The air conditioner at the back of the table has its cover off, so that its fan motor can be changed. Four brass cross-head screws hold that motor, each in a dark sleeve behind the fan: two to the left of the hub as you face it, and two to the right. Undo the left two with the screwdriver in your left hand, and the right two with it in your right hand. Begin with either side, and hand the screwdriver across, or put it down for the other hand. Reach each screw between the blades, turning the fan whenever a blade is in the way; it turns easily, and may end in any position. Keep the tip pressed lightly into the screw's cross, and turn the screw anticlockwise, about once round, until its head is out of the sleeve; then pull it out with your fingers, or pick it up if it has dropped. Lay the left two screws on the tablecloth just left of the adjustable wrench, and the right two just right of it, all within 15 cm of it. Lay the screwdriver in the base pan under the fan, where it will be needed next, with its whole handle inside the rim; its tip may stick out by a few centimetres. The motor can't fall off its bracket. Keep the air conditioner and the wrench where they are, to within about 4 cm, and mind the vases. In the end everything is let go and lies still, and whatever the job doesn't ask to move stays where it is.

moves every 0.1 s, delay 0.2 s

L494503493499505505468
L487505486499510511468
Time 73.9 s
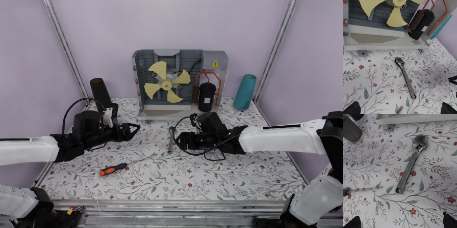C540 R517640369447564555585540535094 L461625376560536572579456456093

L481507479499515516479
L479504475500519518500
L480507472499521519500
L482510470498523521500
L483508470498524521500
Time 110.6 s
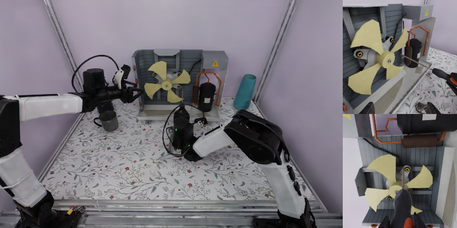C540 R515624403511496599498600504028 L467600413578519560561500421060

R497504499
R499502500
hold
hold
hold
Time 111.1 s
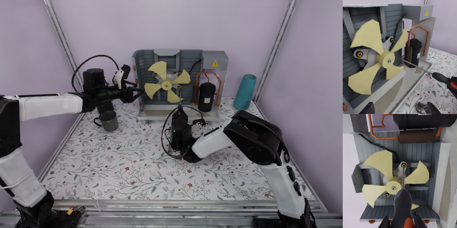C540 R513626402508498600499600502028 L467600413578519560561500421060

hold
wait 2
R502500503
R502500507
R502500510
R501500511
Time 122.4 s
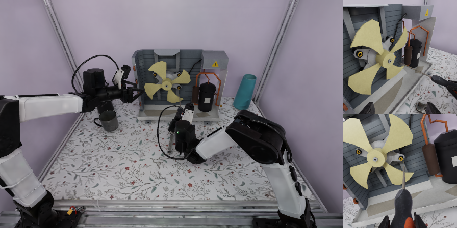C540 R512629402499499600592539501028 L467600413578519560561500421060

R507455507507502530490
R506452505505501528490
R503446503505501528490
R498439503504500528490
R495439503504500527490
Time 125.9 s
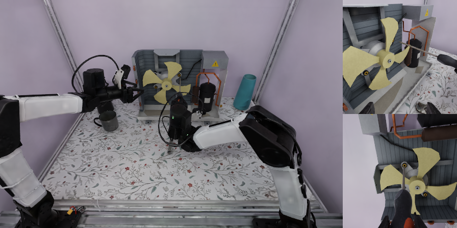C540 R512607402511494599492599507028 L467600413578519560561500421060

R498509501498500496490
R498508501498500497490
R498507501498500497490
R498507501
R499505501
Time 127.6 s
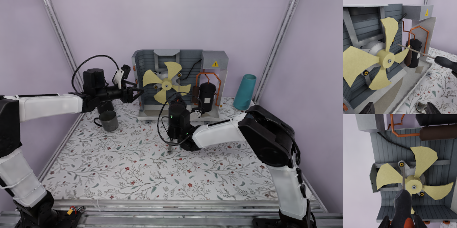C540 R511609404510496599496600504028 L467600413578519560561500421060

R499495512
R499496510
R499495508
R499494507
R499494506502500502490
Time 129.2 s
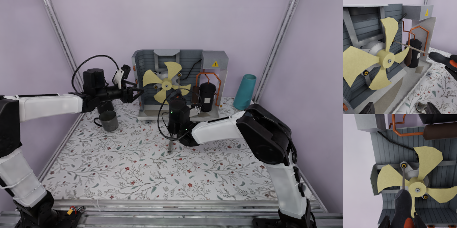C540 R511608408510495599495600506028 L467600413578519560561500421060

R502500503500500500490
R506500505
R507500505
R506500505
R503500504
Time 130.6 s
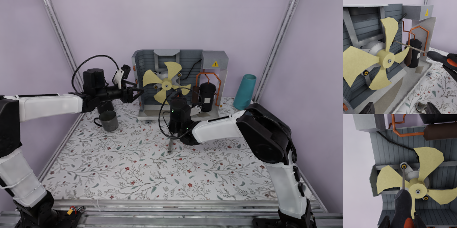C540 R512608410509495599495600506028 L467600413578519560561500421060

R502500503500499500490
R502500505500498499490
R502500505499498476490
R501499503499499453490
R500500501498500432490
R501500501498499420490
R501501501499499415490
R502501501498499411490
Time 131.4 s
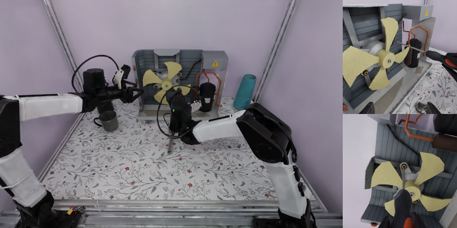C540 R511607410507494600531595504028 L467600413578519560561500421060

R502501501498499409490
R502501501497499408490
R503500501497498407490
R503500501496498406490
R504500500496498406490
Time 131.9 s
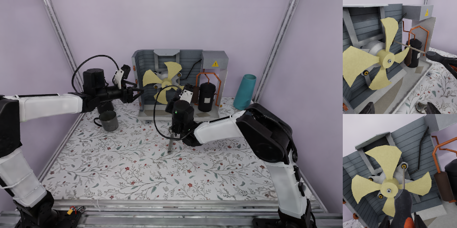C540 R511608410501491600595530502028 L467600413578519560561500421060

R504500500496498406490
R505500501496498407490
R505500501496498407490
R505500500496498407490
R504500500496499408490
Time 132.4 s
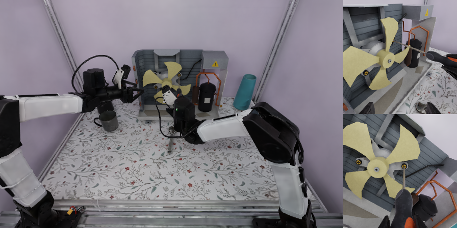C540 R510608410496497600574433501028 L467600413578519560561500421060

R501499494496500431490
R498498489496501454490
R498498489497501474490
R498498486498501485490
R500498484498501491490
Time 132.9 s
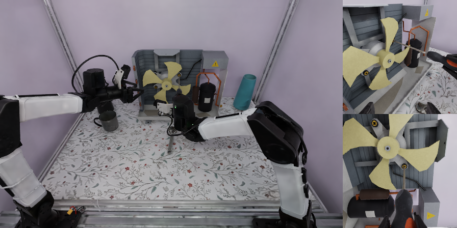C540 R510608410496503600503400503028 L467600413578519560561500421060

R500498481498501494490
R500498479498501496490
R501498478498500496490
R503497481499500497490
R505494481
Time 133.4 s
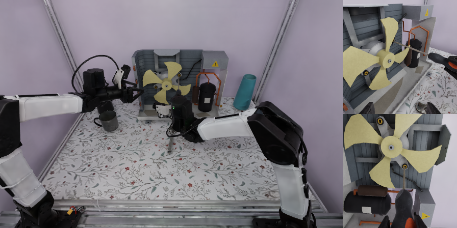C540 R509609408497505600494400504028 L467600413578519560561500421060

R506490481
R506488481
R506487483502501524490
R506487486503501547490
R506487488504501569490
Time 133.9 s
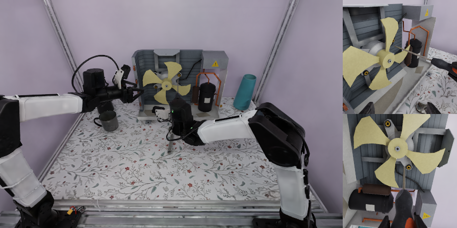C540 R509611405496507600492400506028 L467600413578519560561500421060

R505486489505500581490
R504483490507500588490
R504484490507499591490
R503486491507499593490
R503491491506499593490
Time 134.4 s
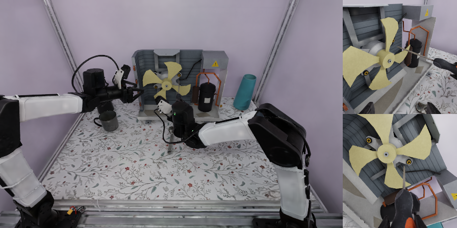C540 R510610404496502600560420504028 L467600413578519560561500421060

R503496492505499592490
R502502492504498590490
R501506492504498590490
R500505492504498590490
R500503492505499590490
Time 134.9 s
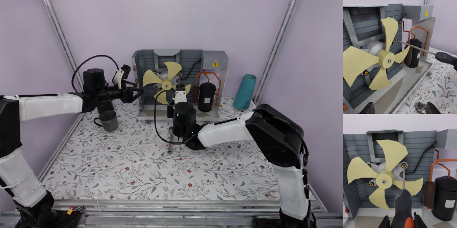C540 R511606404499493600599511502028 L467600413578519560561500421060

R500500493505499591490
R500497493505499591490
R500497493505499591490
R500499494504500567490
R499502494502500542490
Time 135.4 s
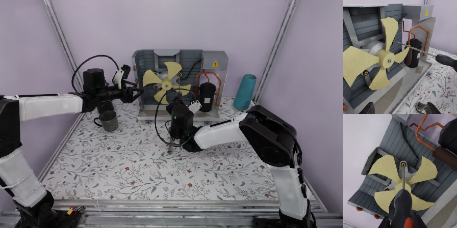C540 R512607403507492599542591504028 L467600413578519560561500421060

R498504494500500521490
R497506494499500509490
R497506494498500504490
R496505494
R496504495
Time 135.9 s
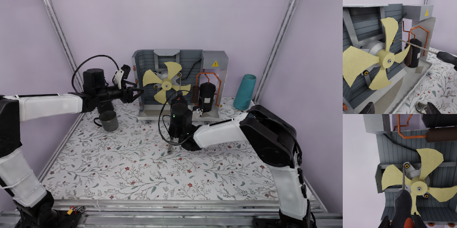C540 R512606403511493599496600507028 L467600413578519560561500421060

R498502496
hold
R502499500
R502499500
R502498500
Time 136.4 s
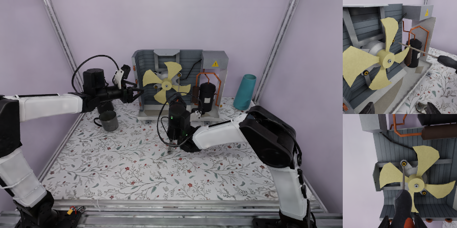C540 R511608402510495599495600506028 L467600413578519560561500421060

R502498500
R501498500
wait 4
R502498504
R503498507
R503498510
R503498512
R502498512
R501499513
R498500512
R497502512
R496503512
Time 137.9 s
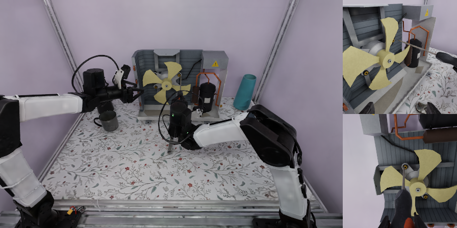C540 R513607404512495599495600506028 L467600413578519560561500421060

R496505511
R495507510
R495509508
R495510508
R496510507
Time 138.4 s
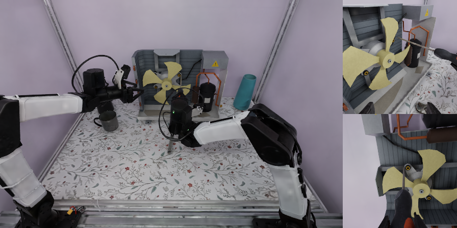C540 R513605406512494599494600507028 L467600413578519560561500421060

R496509507
R497508506
R497504503
R498500501
R499498500
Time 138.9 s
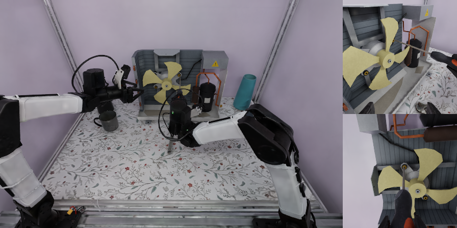C540 R512608407511495599496600505028 L467600413578519560561500421060

R500498499
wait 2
R499500499
R499500499501499500490
R501500501
R504500503501500500490
R505500504
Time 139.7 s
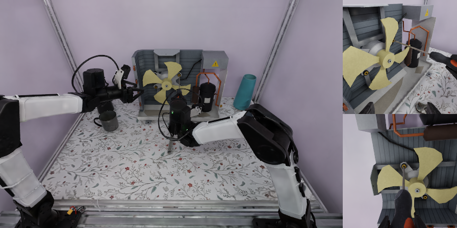C540 R511608408510495599496600505028 L467600413578519560561500421060

R505500504
R504500504
R502500502
R502500502
R502500501
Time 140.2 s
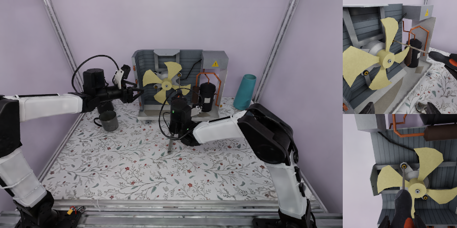C540 R512608409509495599496600505028 L467600413578519560561500421060

R502499501
R502499501
R502499501
R502499501
R502498501
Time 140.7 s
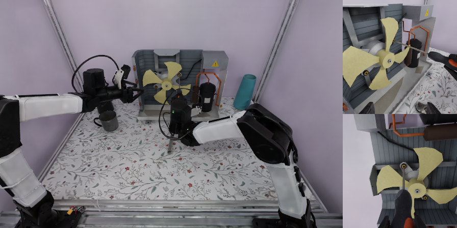C540 R512608409509495599496600506028 L467600413578519560561500421060

R502498500
R502498500
R502498500
R502498500
R502498500
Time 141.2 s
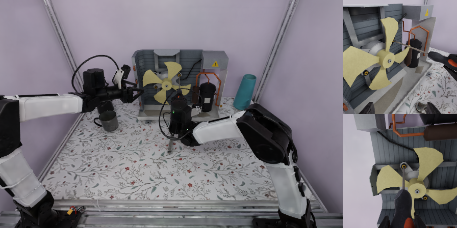C540 R512608409509494599496600506028 L467600413578519560561500421060

R502499503500499500490
R502499506500497499490
R502499505499498477490
R501499503499499454490
R502499502499500434490
R502500502499500424490
R502500502499500419490
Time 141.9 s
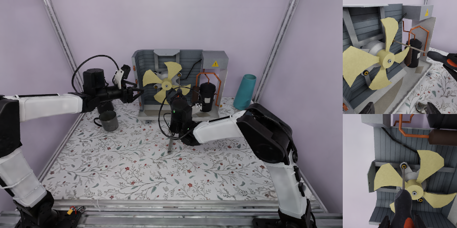C540 R512608410507493600517598505028 L467600413578519560561500421060

R502500502498500416490
R502500502498500414490
R503499502498500413490
R503499502497499412490
R504498501497499411490
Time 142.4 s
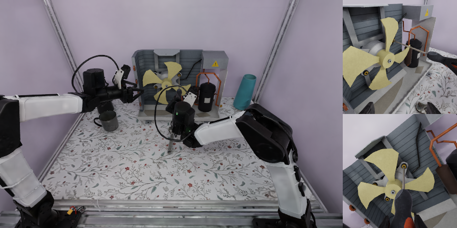C540 R511608409501490600588547503028 L467600413578519560561500421060

R504498502496499411490
R504498502496499411490
R504499501496499411490
R504499501496499412490
R505499502496499412490
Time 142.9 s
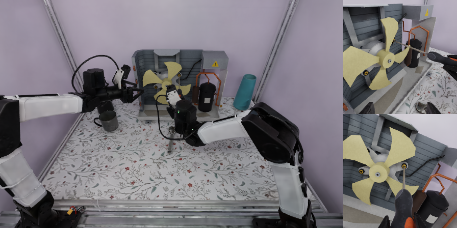C540 R511608409495495600588452502028 L467600413578519560561500421060

R504499502496500412490
R504498502496500412490
R504498502496500412490
R501497496496501435490
R498497490496502457490
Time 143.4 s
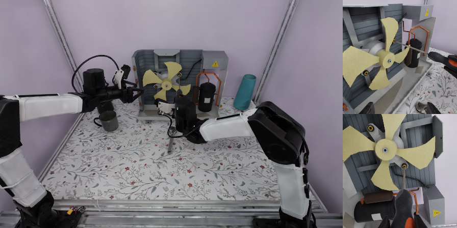C540 R511609409495502600507400503028 L467600413578519560561500421060

R498497490497502477490
R498497487497501488490
R499497485498501493490
R500497483498501496490
R500497481498501497490
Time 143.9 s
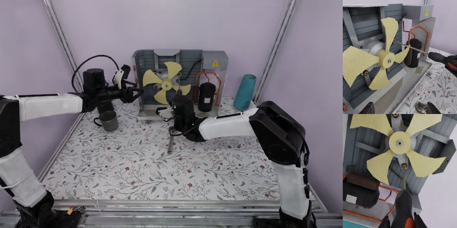C540 R511609409498505600463407504028 L467600413578519560561500421060

R501497479
R502497481
R502495481
R502494481
R502494482
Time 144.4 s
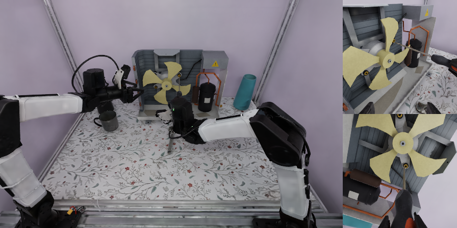C540 R511610406499506600460408505028 L467600413578519560561500421060

R501494483
R501493486
R501494487
R501494488
R501494488
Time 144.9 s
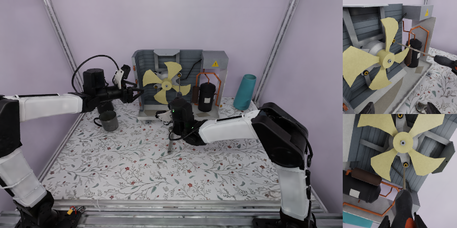C540 R511610404499506600460409505028 L467600413578519560561500421060

R501494489
R500496493
R501500498
R500505501
R500506501
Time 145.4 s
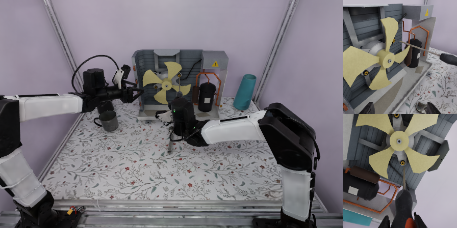C540 R511607401498506600460408505028 L467600413578519560561500421060

R500505501
R500504501
R500503502
R500503502
R499503501
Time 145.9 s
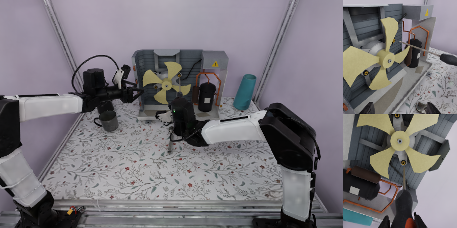C540 R511607401499506600461408505028 L467600413578519560561500421060

R499503501
R498503501
R499503501
R499503501
R499503501
R499503501
R498503500
R498503500501499522490 L500500500500500500484
R499502501502499545490 L500500500500500500484
R499500501503499565490 L500500500500500500489
R498498500504498577490
R497495500505497583490
R498495500505497586490
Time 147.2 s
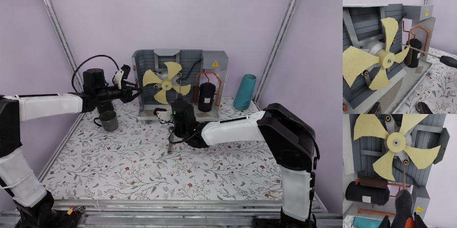C540 R511609400498506600494400506028 L467600413578519560561500421045

R498493501506497588490 L503504497494499495500
R499492502506498588490 L506508495488499490500
R499492502506498589490 L508512493482498485500
R501492501506498589490 L509515492479498482500
R501492500506498589490 L512515491478498480500
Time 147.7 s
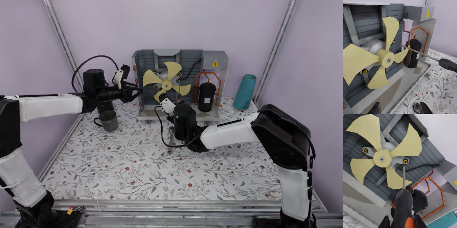C540 R511609400496499600577436503028 L467601413578518560562493422045

R502492499506498589490 L515514490478499479500
R502492499506499588490 L516515491478499479500
R502492500506499588490 L515515491478499479500
R501490487505499566490 L514515492478499479500
R499487474505499544490 L514514491478498479500
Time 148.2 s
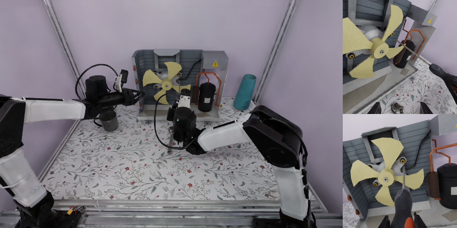C540 R512610401501494600596529501028 L469606410579516559560461430045

R493488470504499531490 L514514491478498479500
R492492471504499527490 L514514491478498479500
R491491480504500530490 L513514492478498479500
R490494488504501532490 L512514493478498479500
R488502492503501532490 L512513492478497479500
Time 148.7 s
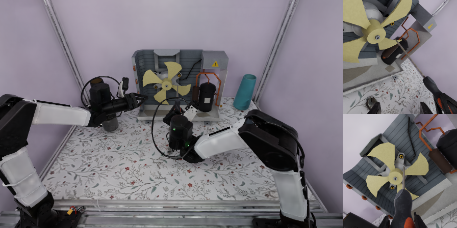C540 R509612393503493600571571503028 L473611407581512557548432445045

R483507494502500532490 L512512492479497479500
R480508494502500532490 L513512492479497479500
R479506494502499533490 L512512492479497479500
R479504494502500533490 L512512493479497479500
R479506494502499533490 L511511494478497479500
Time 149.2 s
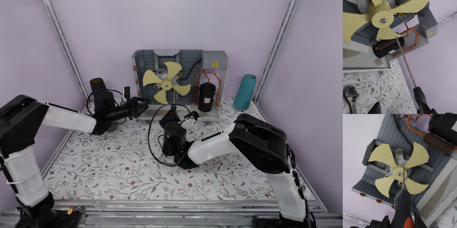C540 R504616390507494600543590503028 L477616404582507557532411466045

R479508494502500532490 L512509496479497479500
R478510494501499531490 L512508497479497479500
R484506496501500522490 L518508501482498482500
R490501498500500514490 L524510504486498486500
R495497500500500507490 L528506510491498491500
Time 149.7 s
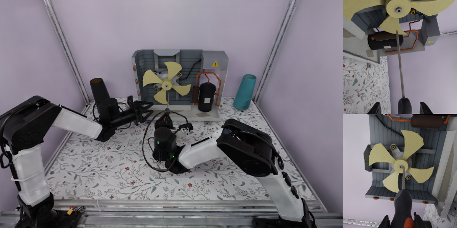C540 R497621387509495599506600505028 L481620403581503558511401490045

R497496502 L529498515496498493500
R496495502 L526490516500498495500
R496495502 L517492512501498497500
R496496501 L514499509
R498498501 L513503507
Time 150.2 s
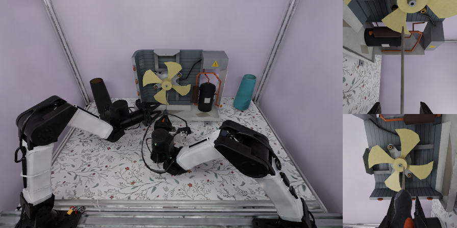C540 R496621387510495599496600505028 L489622407581501559501400500045

R499499500 L515504507
L515503506
L514503506
L514503506
L514504506
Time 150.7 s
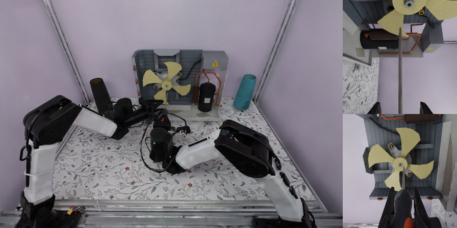C540 R495621387510496599497600505028 L493621410580499560500400499045

L512504504
L510504501
L508504500
L507503500
L507503500
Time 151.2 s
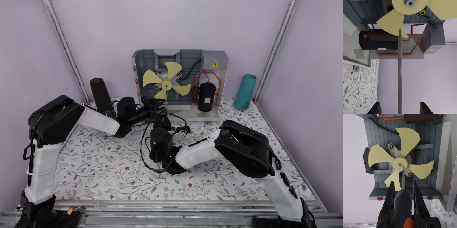C540 R495621387510496599497600505028 L495621411580500560500400499045

L507502500
L506502500
L503502499
hold
hold
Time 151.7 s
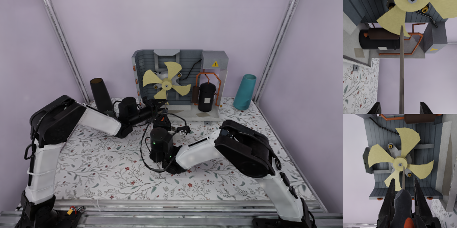C540 R495621387510496599497600505028 L497622411580500560501400500045

hold
L499500500500500500460
L500500500500501500460
L500500500500501500470
L500502500500501500495
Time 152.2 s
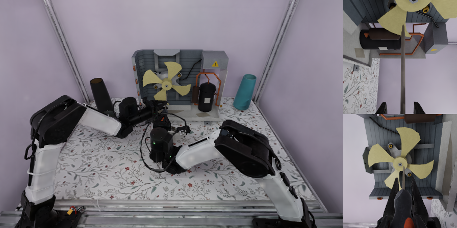C540 R495621387509496599498600505028 L497622411580500560501400500018

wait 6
R500498500500500501533
R500498500500500501533
R500498500500500501531
L499496499
R499501499499492499500 L499489499
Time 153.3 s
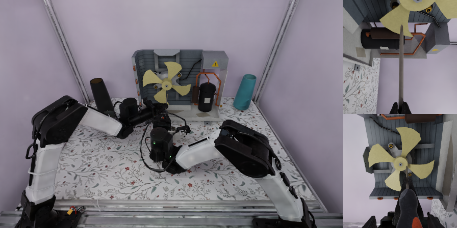C540 R495621387509495599497600505059 L497624411580502560501400502005

R498501499499484499500 L499488499
R498502499498478498500 L499489498
R497503498498474497500 L499489499
R497504500498473498500 L499489499
R496504501498472498500 L499491500
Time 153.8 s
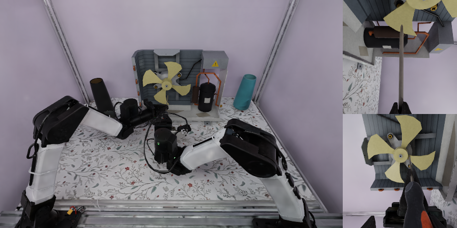C540 R494620386495496600496600504060 L497625411581502559501400502005

R496504501498471498500 L498491500
R495505501498471498500 L498492500
R496505503499470498500 L499493500
R496507504500470498500 L499495500
R496509504500470498500 L499498500
